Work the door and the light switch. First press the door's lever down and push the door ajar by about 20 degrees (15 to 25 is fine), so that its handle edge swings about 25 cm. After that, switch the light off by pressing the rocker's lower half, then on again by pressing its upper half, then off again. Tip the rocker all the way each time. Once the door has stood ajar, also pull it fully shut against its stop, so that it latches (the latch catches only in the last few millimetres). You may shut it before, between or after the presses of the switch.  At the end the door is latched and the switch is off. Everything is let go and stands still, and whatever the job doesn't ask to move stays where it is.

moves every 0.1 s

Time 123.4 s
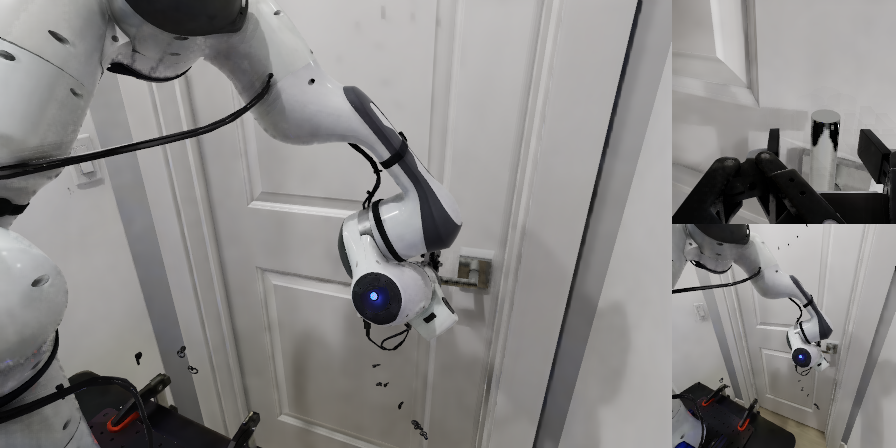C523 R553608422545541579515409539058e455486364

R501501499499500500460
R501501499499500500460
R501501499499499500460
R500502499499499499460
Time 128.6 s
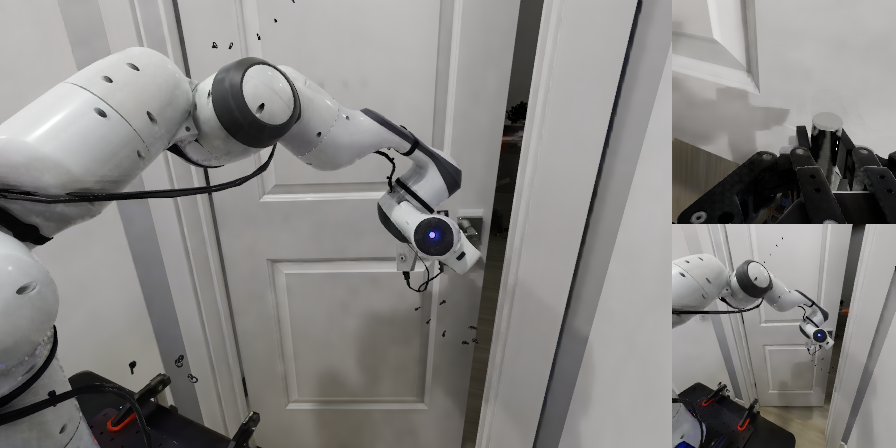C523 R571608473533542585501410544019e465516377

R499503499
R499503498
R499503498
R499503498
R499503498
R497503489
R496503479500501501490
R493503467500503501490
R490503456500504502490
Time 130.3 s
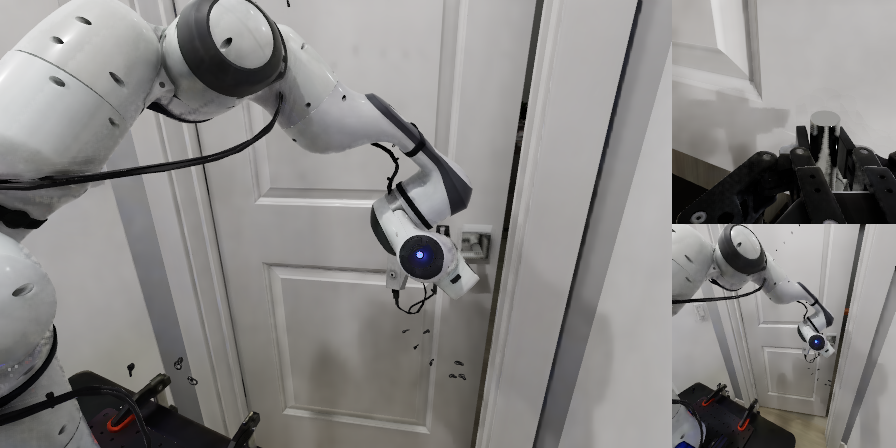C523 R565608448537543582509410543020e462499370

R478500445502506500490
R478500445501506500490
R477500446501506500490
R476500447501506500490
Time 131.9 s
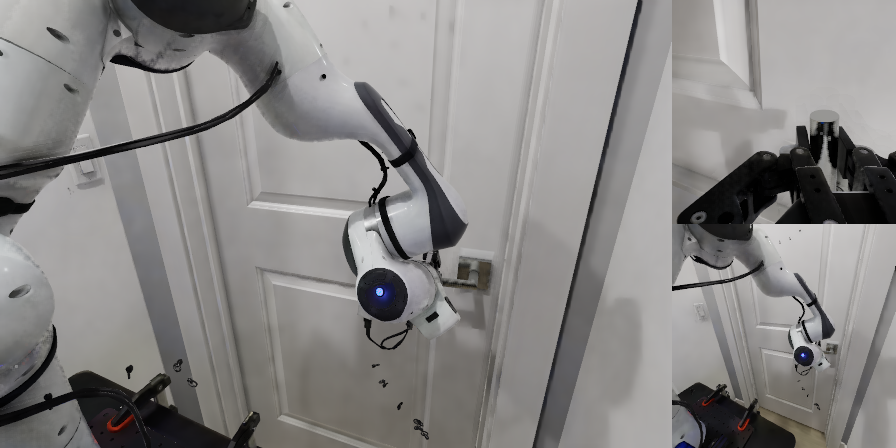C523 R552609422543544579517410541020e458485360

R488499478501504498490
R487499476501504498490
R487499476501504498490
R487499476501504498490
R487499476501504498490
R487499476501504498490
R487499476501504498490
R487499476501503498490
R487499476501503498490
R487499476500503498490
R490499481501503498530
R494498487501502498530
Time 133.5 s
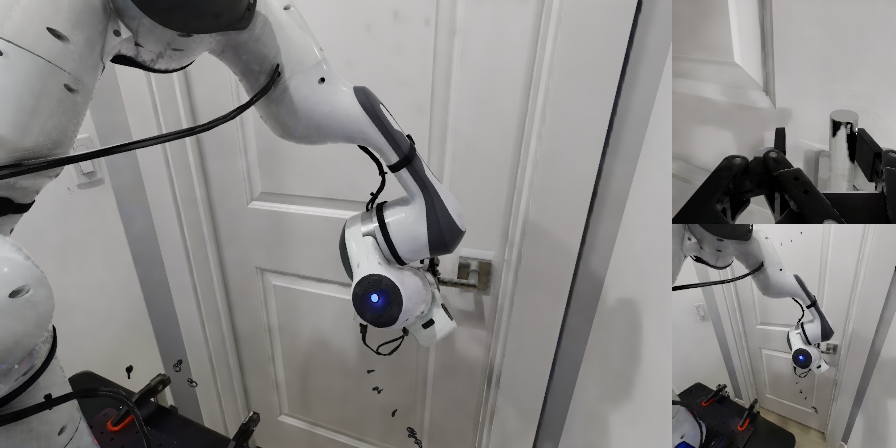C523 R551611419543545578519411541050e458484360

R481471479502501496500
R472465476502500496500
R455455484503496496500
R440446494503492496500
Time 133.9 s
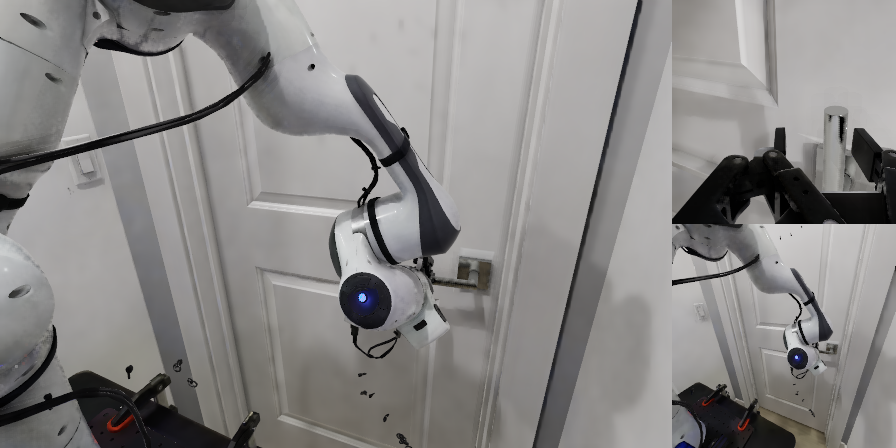C523 R545607414542546578519411542050e455479355

R449451500504493496493
R443447505505488497493
R439447506505484497495
R432444507506479498494
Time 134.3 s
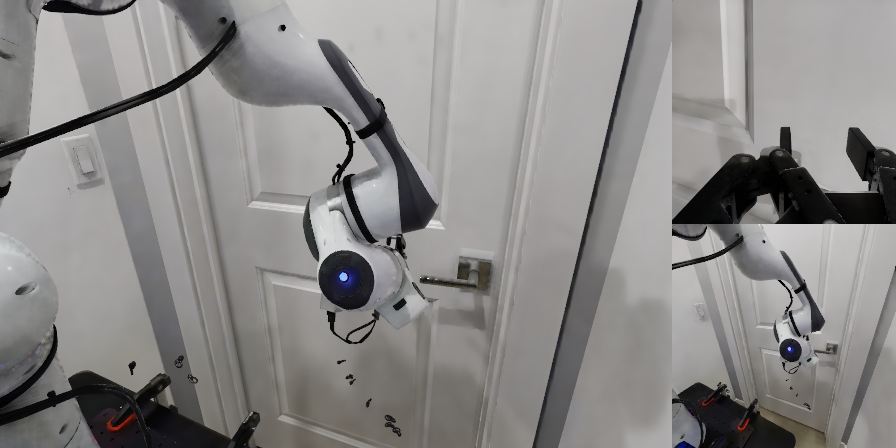C523 R530597417531545584512411543042e448470347

R447452504506485499494
R443450506508484500495
R437449508509481501493
R428445511509477502493
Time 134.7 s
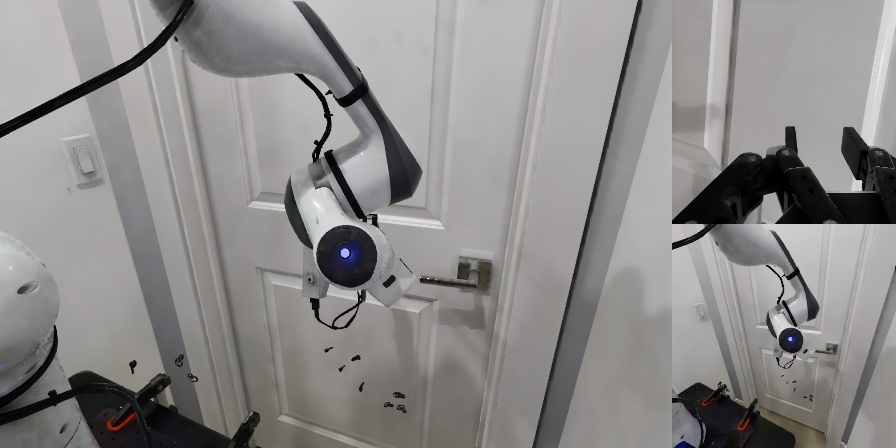C523 R516587419514544589504410544033e442464338

R443454508509483502488
R441451508509483502493
R435450509510480503493
R425446512510476503493
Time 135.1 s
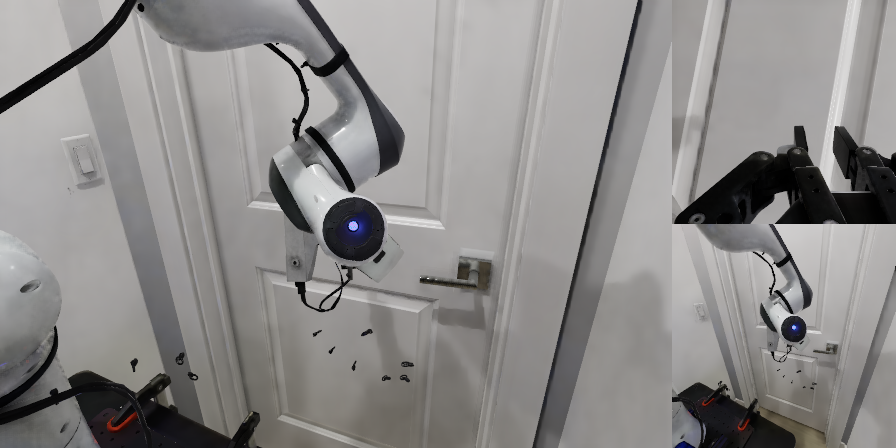C523 R502578422496541591496409541022e436461329

R440455509509483503493
R438453509509482504500
R432451509509480504493
R424447510509476505494
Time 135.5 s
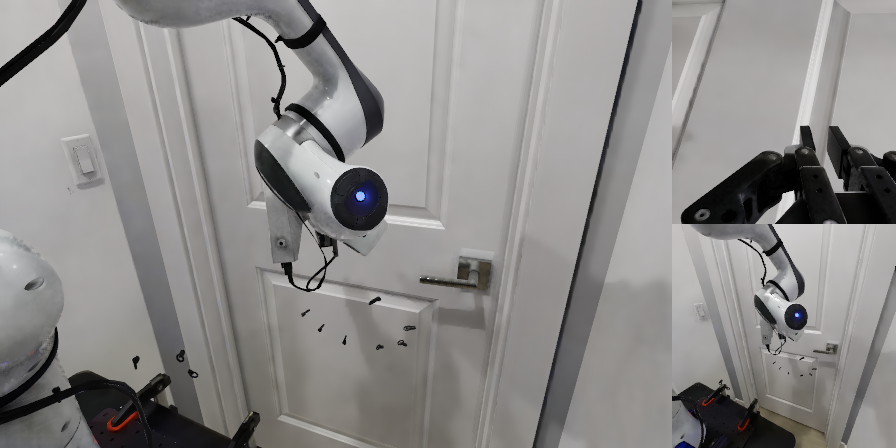C523 R487568426477538589490408537011e431459322

R439456508508483504489
R437455507508484504494
R432453507508484505493
R423448508508483505495
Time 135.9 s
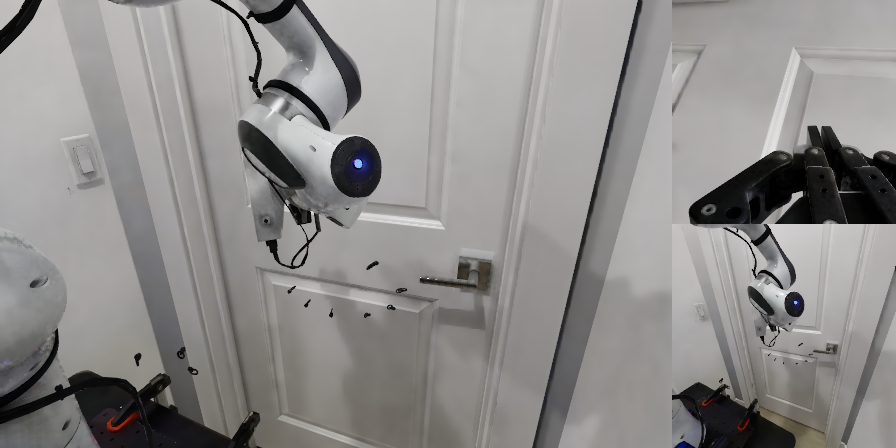C523 R473558429462536585485407533003e427458316

R438457505507488505500
R436455504507488505500
R438463504506490505500
R435469506506490504500
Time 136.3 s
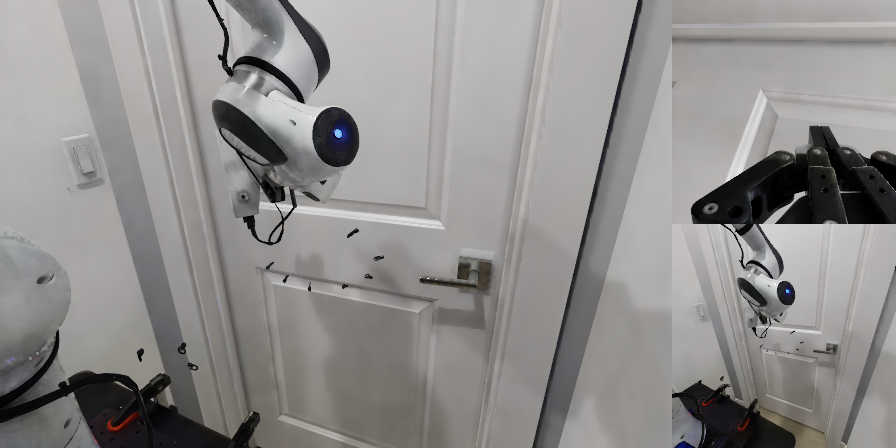C523 R459549433453533582483406529000e423457310

R434474508506491504500
R446479505505493504500
R449484507505495504500
R450487510505497505500
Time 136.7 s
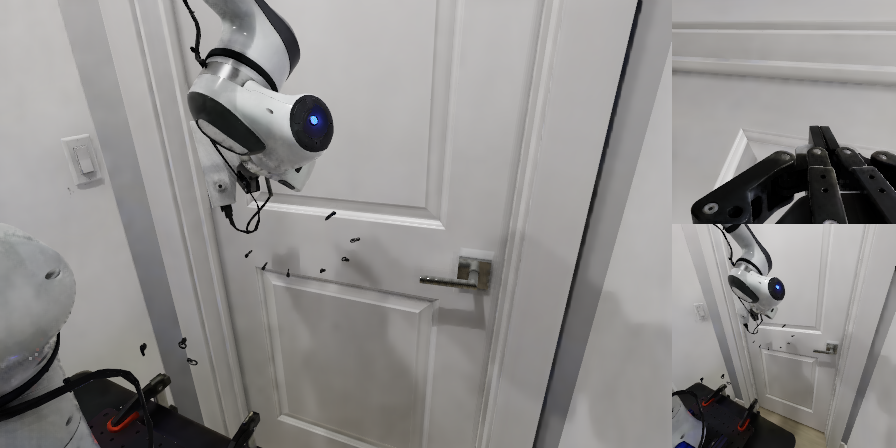C523 R447546436446533578480406527000e420457307

R446489514505497505500
R453490511505497505500
R452492512505497504500
R452493513505498504500
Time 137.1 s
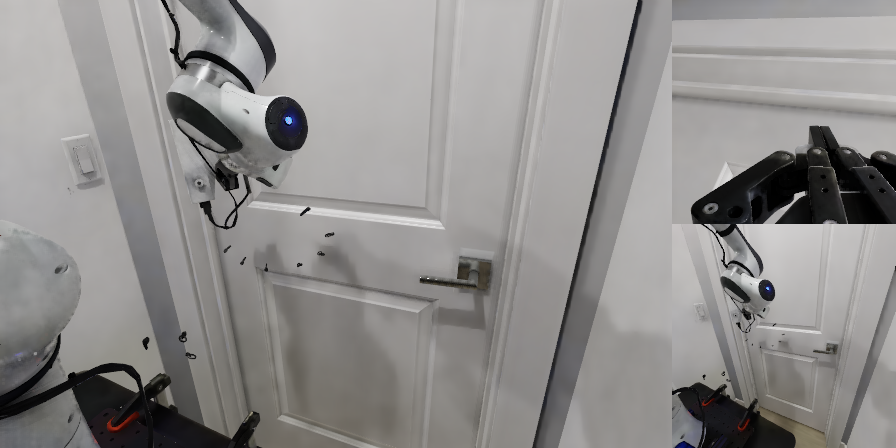C523 R433546441442532575481405525000e419457308

R449496515505498504500
R456497512505498503500
R456499513505498503500
R456500514505498502500
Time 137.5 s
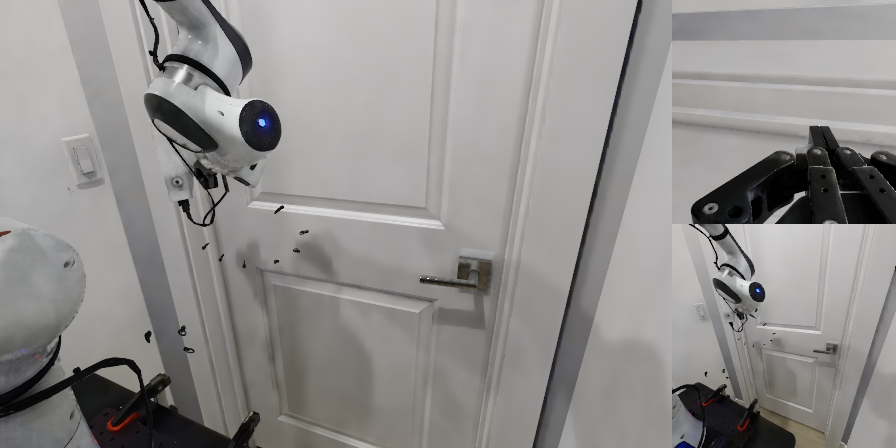C523 R423546444440531574481405525000e419457310

R452501517505498502500
R459500515505499502500
R459499518505499502500
R459499519505499502500
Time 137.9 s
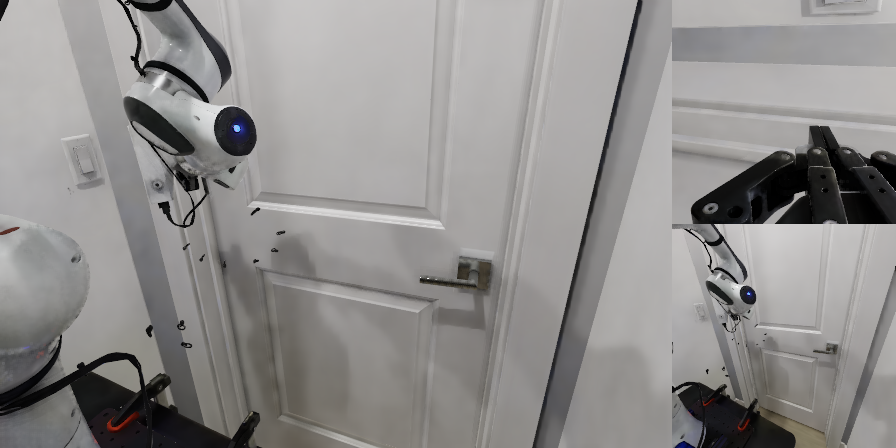C523 R410548449438530573481405524000e418457313

R455500522505499502500
R462500518505500502500
R460501519504500502500
R459501520504501502500
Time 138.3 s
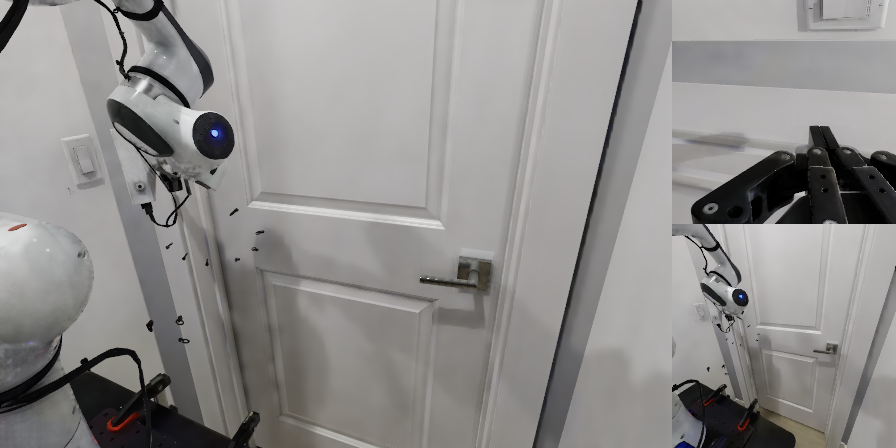C523 R400550453437530572481405523000e418457317

R455501522504501502500
R462500518504501501500
R461500519504501501500
R461500520504501501500
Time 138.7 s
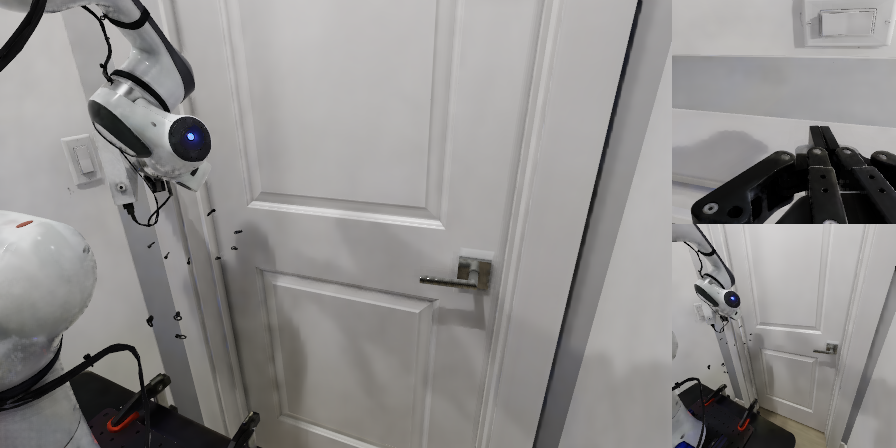C523 R388551458437529572482404523000e416457323

R458500521504502501500
R463500518504502501500
R466499516504502501500
R472498515503501501500
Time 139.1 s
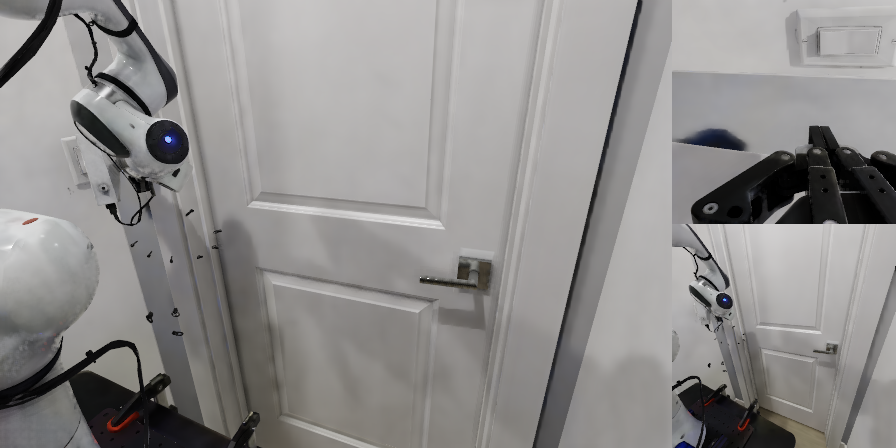C523 R376553463437529572482404522000e415458329

R476497513503502501500
R478496512503502501500
R481496510504502501500
R483496508504502501500
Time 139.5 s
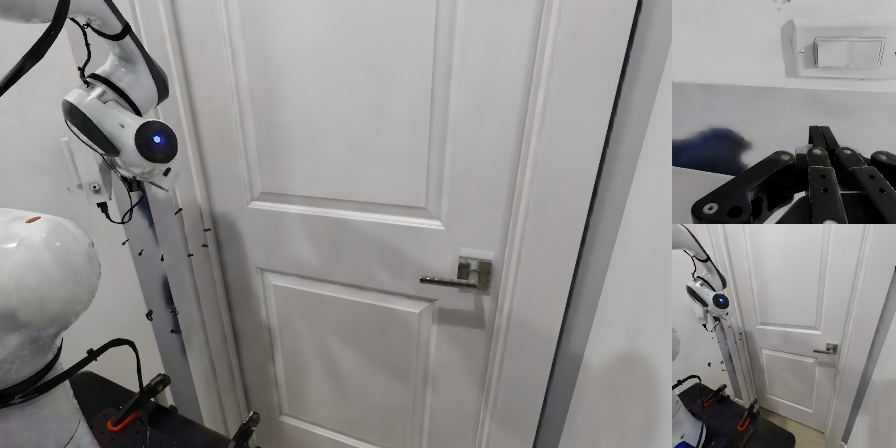C523 R371553466436529572482404523000e414459332

R486496507504502501500
R487496506503502501500
R488496506503502500500
R488496505503502500500
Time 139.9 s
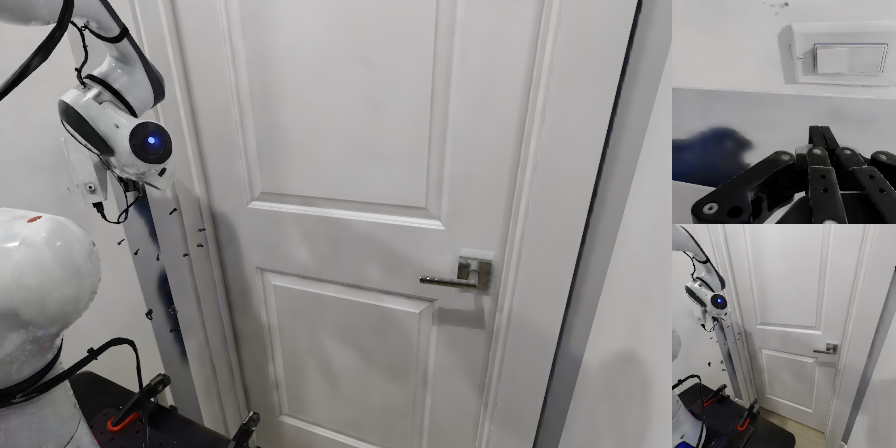C523 R368553467437529572482404523000e413459334

R489495504504502501500
R492495503504502501500
R495496502503502501500
R496495502503502501500
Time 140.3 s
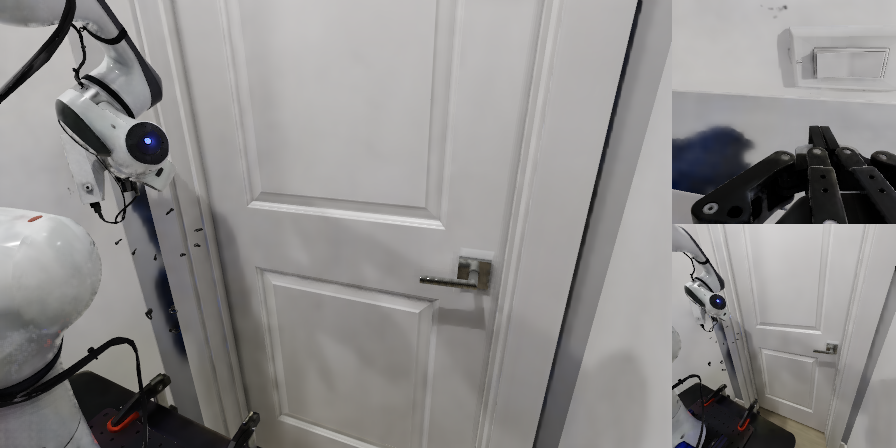C523 R366554468437529572482404522000e413460335

R496495501503502501500
R496494501503501501500
R497495500503501500500
R499496500
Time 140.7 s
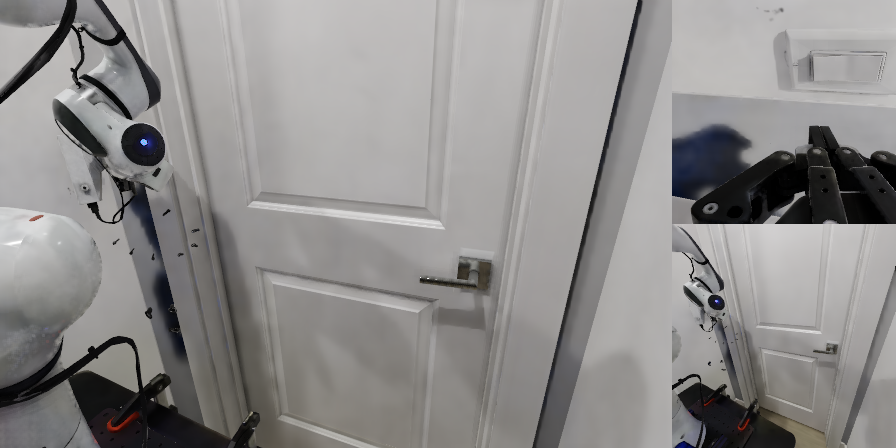C523 R365553468437527573482404521000e413460335

R501497500
R502498500
R502498499
R501498499
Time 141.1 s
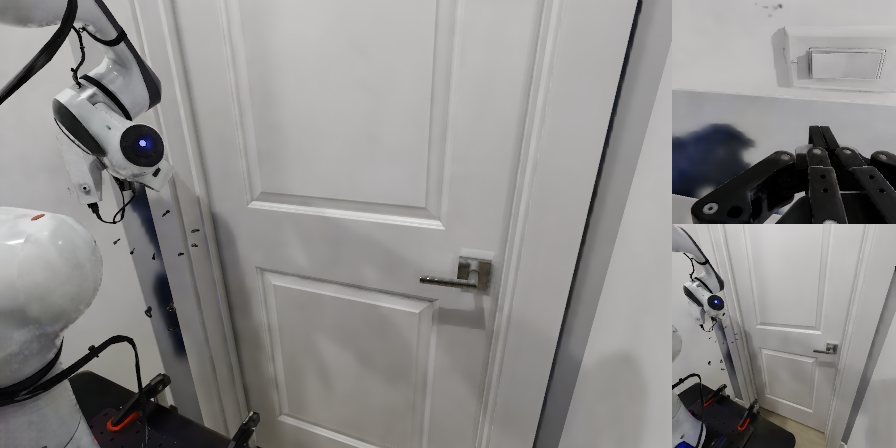C523 R366553469438527574482404520000e413460335

R500498499
R499498498
R499498498
R500498498
R500498498
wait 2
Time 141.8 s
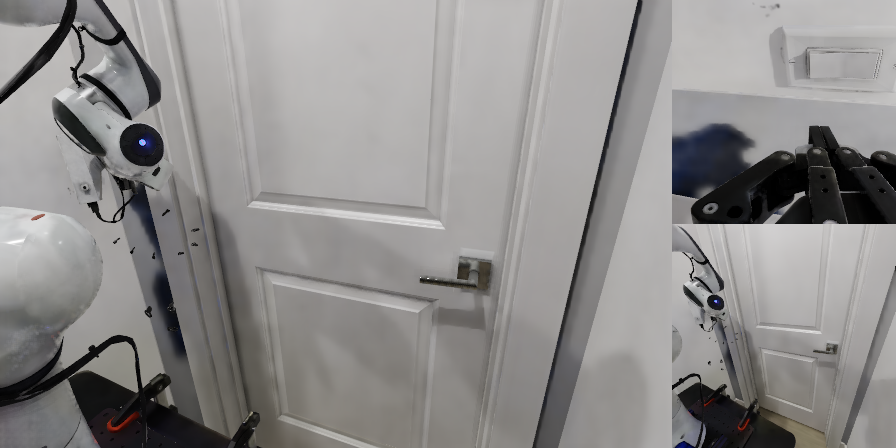C523 R366552469438527574482404520000e413460334

hold
hold
hold
hold
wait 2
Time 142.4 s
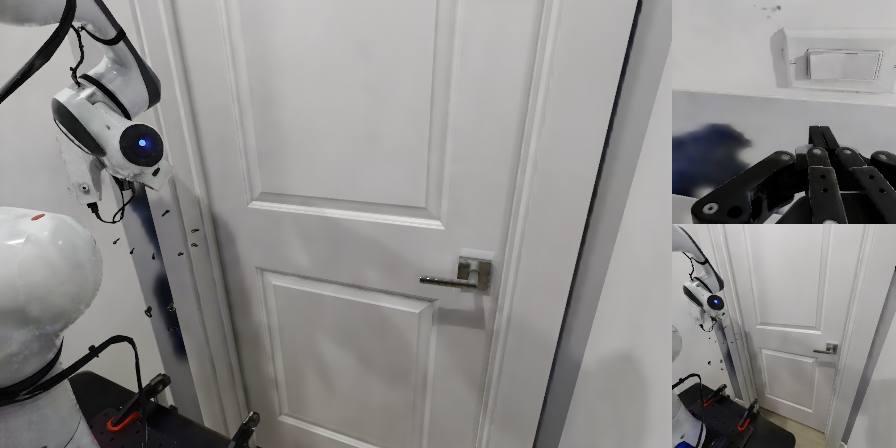C523 R365552468438526573482404520000e413460334

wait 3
R492503504
R484506506
R477508510
R471510513
R468512517
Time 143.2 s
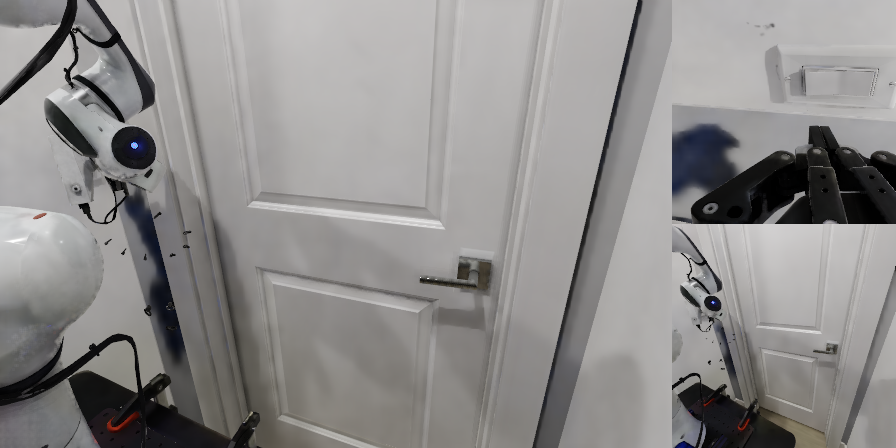C523 R360552468436525573484403519000e412460335

R469513519
R477513518
R481513518498502498500
R483511517498502498500
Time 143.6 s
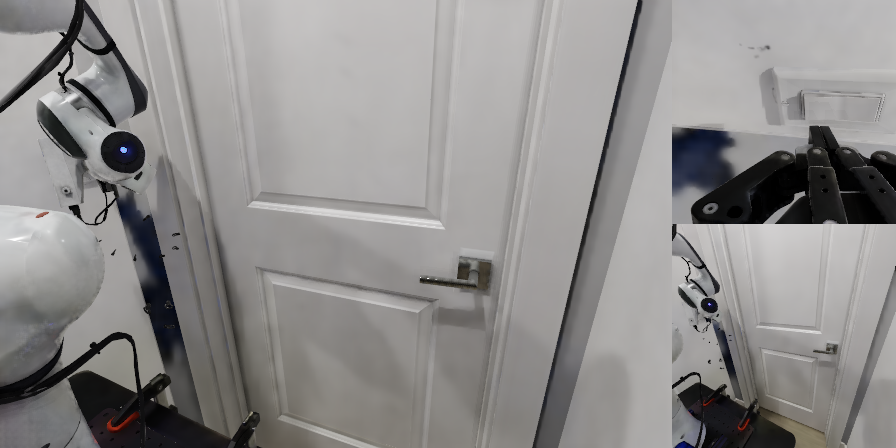C523 R354553471436524573485403518000e411461339

R487510515498502497500
R487510513499501497500
R488509513499501497500
R490509512499502497500
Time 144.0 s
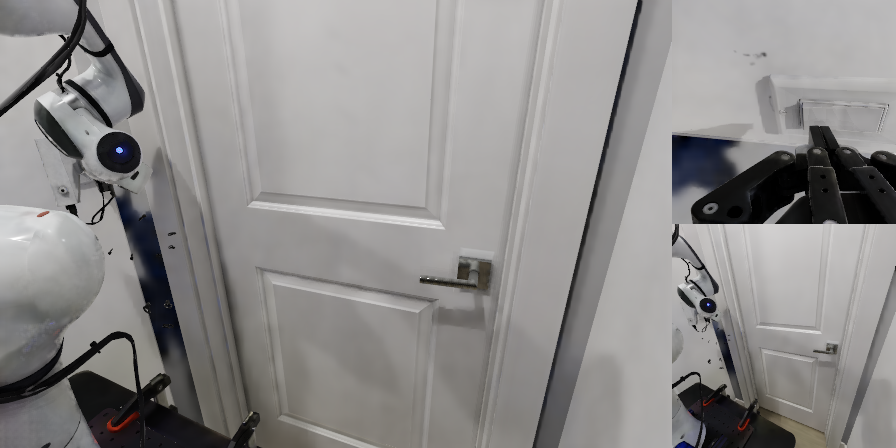C523 R351553472436524573485403518000e410462341

R489509512498502497500
R488509511498502497500
R490509510498501497500
R489509511498501498500
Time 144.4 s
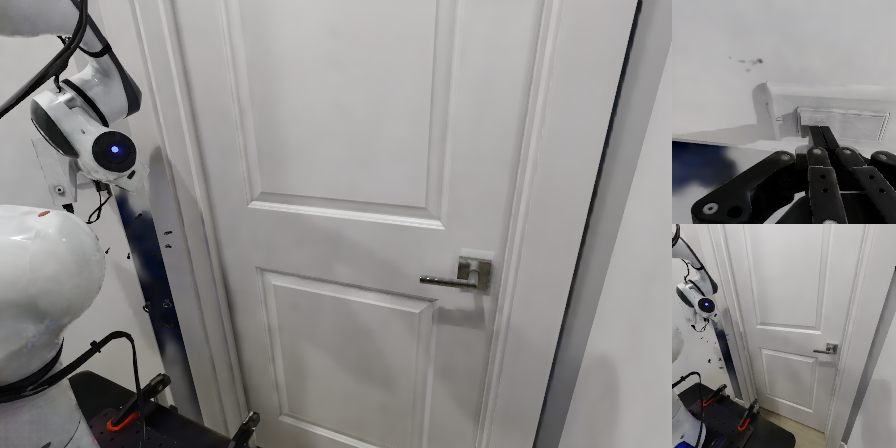C523 R349553473436524573485403518000e409462342

R489510511498502498500
R491510511498502498500
R492510510498502497500
R494510509498501497500
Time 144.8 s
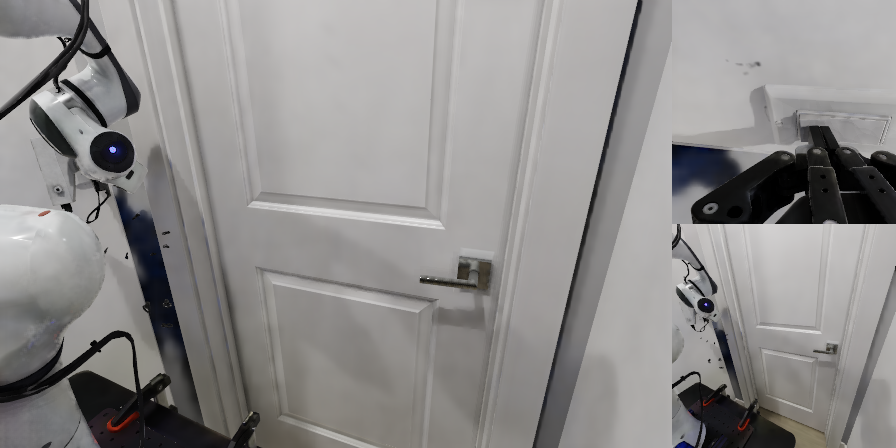C523 R348553474436524573485403518000e409463343

R493509508498501497500
R493509508498501497500
R493509508498501497500
R493508507
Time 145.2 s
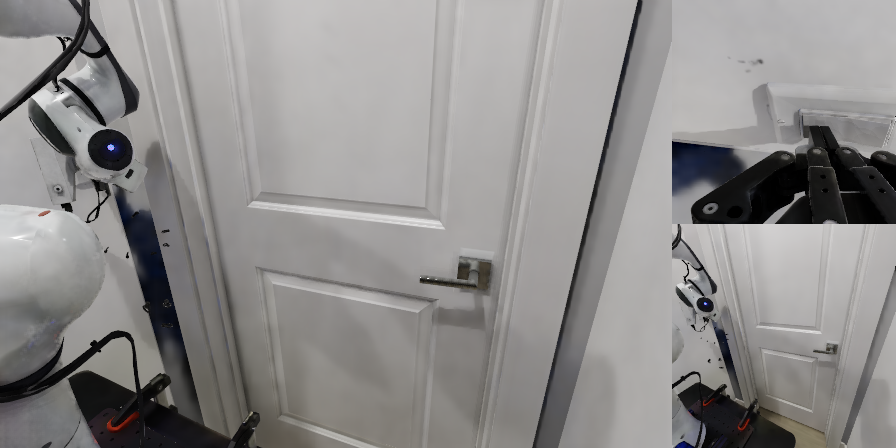C523 R348554475437526574483403520000e409463343

R493507505
R493505503
R492502502
R492500501
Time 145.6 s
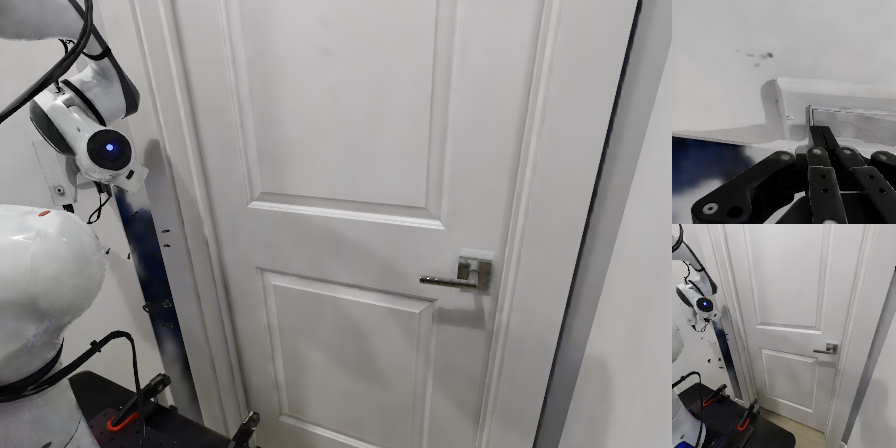C523 R348556476439527574482404521000e409463345

R492499500
R492499500
R500499497
R508499493
R512493492
R516487490
R515476489
R513466489
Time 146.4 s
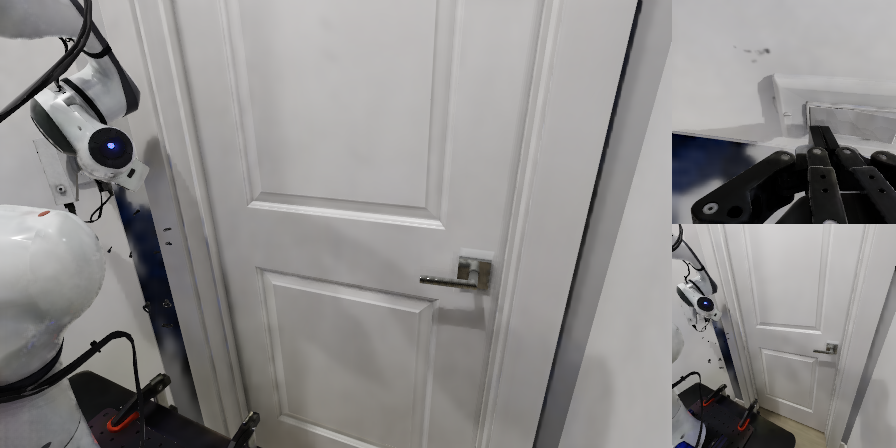C523 R349554476438527574482404520000e409463344

R509465489
R506469490
R502479491
R499488493
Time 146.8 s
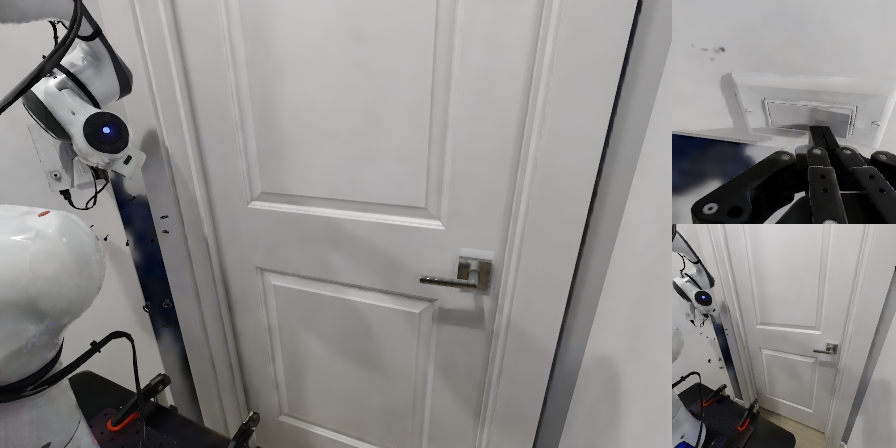C523 R349547476439526574482403519000e409462340

R500493494
R497493495
R495493496
R492493497
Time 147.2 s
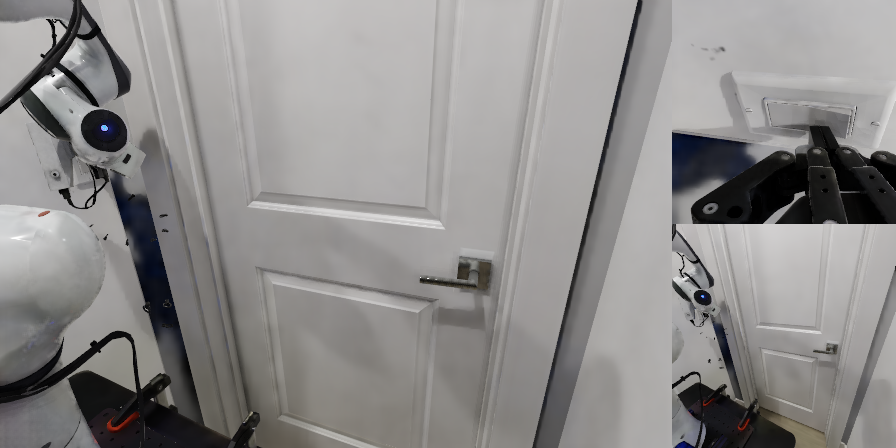C523 R349547476439527575481404520000e409462340

R489493498
R489493498
R490494498499498503500
R490494498500498503500
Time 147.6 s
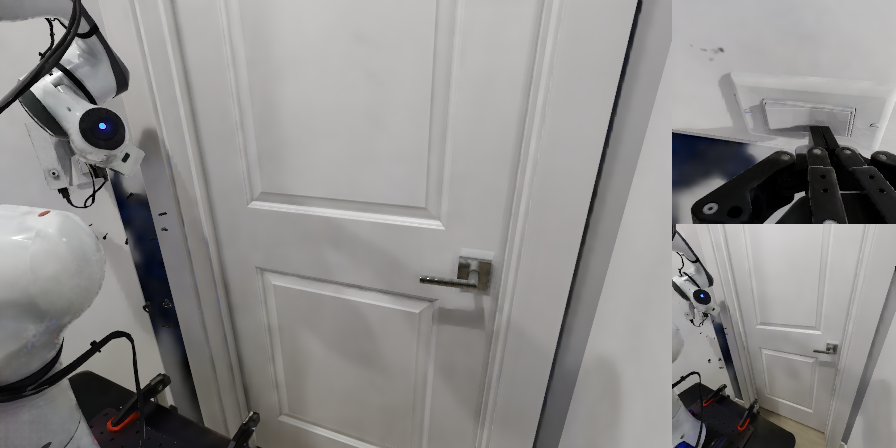C523 R349547476439528575481404520000e409462340

R490494498500498503500
R490494498500498503500
R490494498500498503500
R490494498500498503500
R490494498500498503500
R490494498500498503500
R499494495500498503500
R508494493500498503500
R511500491500498503500
R515506490500498503500
R515517490500498503500
R513525491500498503500
R509524494
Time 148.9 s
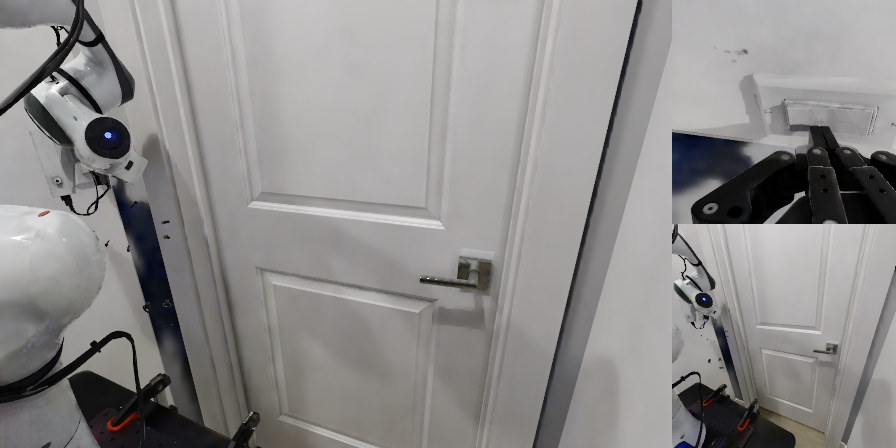C523 R349552474438528574482404521000e409462342

R505519497
R502509500
R500501501
R499496502
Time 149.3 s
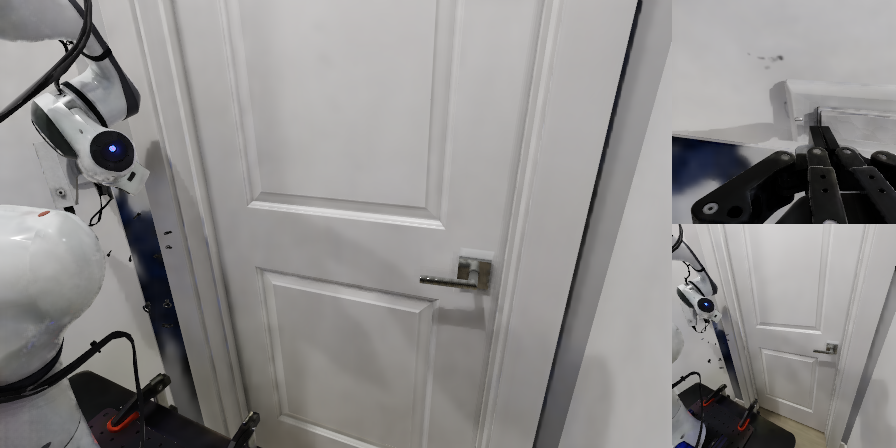C523 R349557475438528573482404521000e409463345

R496494503
R494494503
R493494503
R491494503
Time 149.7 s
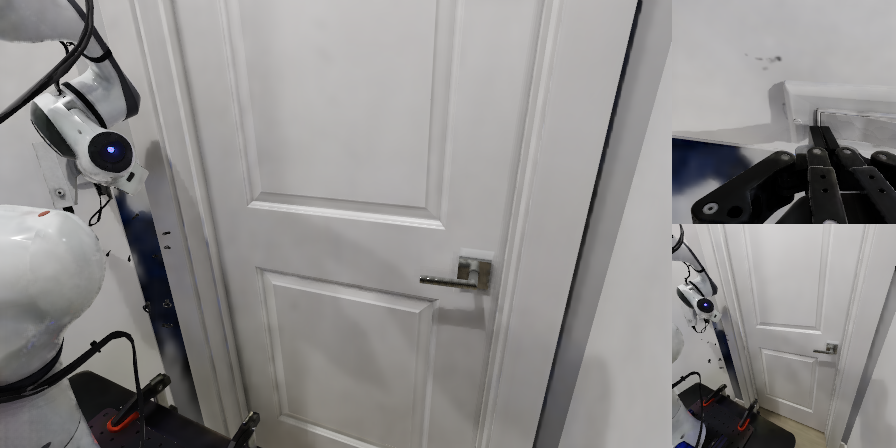C523 R348557475438528573482404521000e409464345

R490494504
R500494500
R509494495
R518492490501499501516
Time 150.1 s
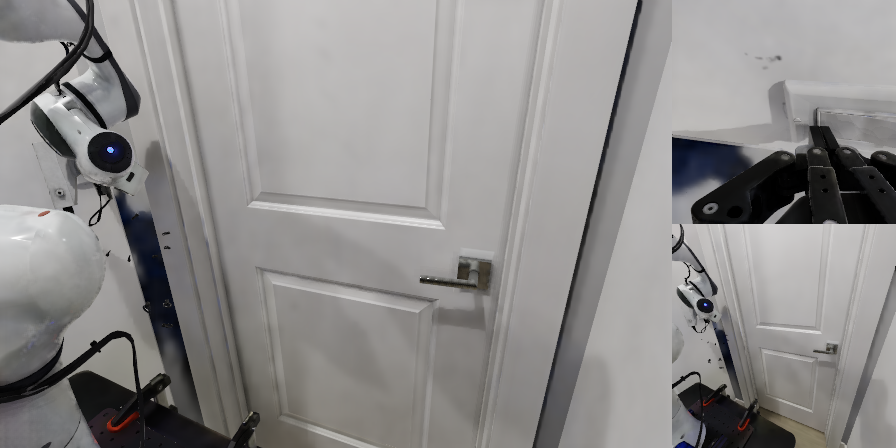C523 R348557475438528574482404521001e409464345

R527491484501499501516
R535486477501499501539
R538482471501499502530
R532480471501498503522
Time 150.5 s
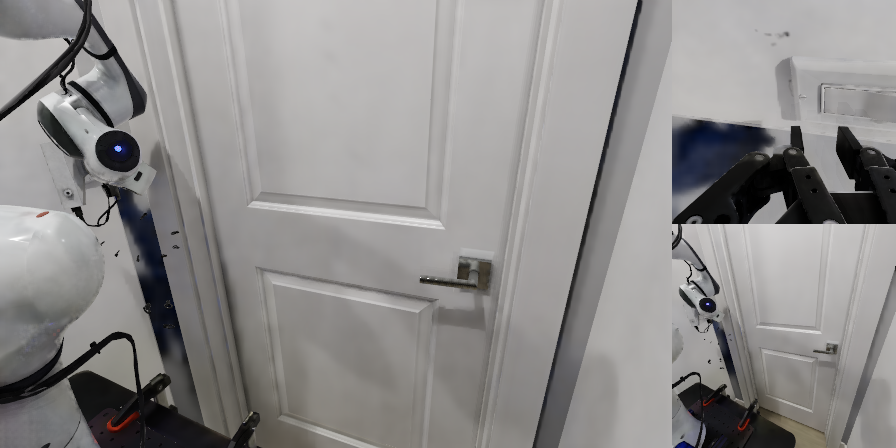C523 R355556474440528574481404521032e410462342

R527479469501498503539
R523480470500498503531
R521482471500498503522
R520483474500498503514
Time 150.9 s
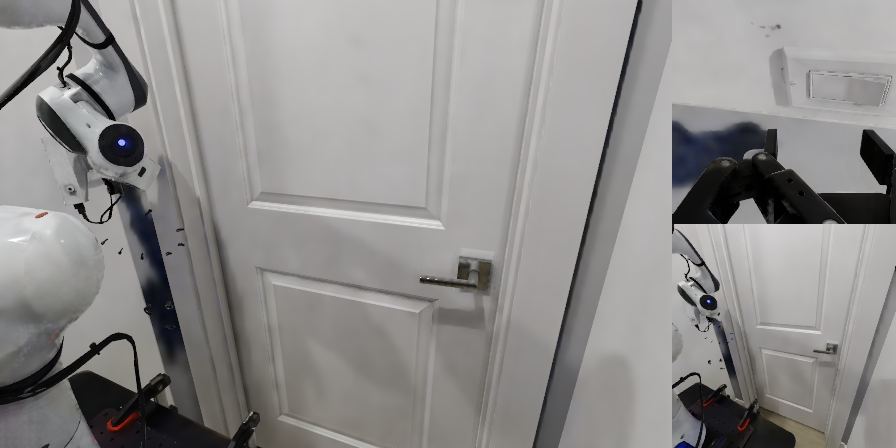C523 R359553469440528575480404520064e411460336

R517486477500498503505
R519485476500498504517
R520484475500498504517
R518486477500498504517
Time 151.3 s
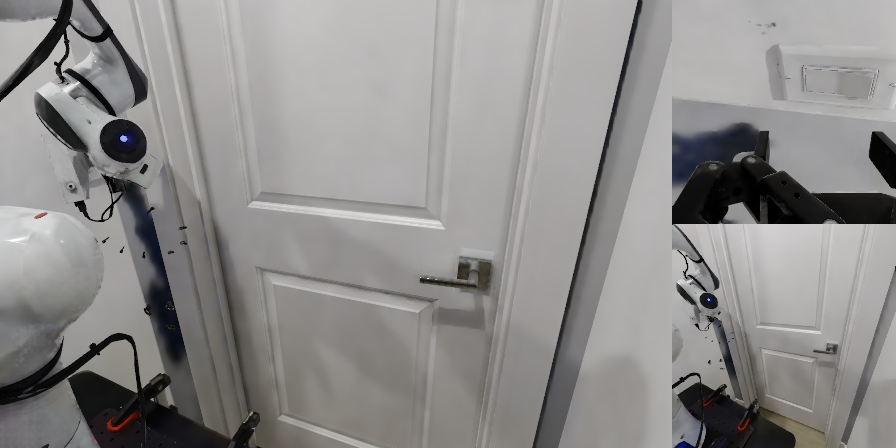C523 R362551467440528575481404520077e412459332

R515488480500498503511
R511490482500498503500
R509492484500498503500
R509493485500498503500
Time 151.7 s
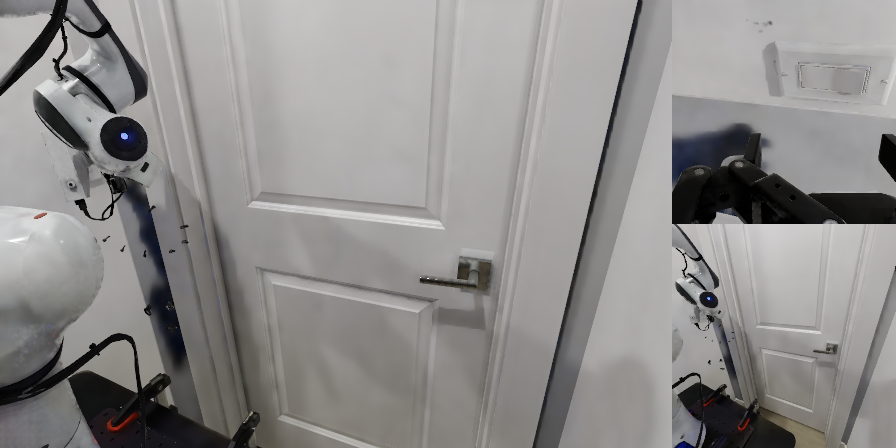C523 R363550466440528575481404520084e412459330

R509493486500498503500
R509494487499498503500
R507495490
R503497494
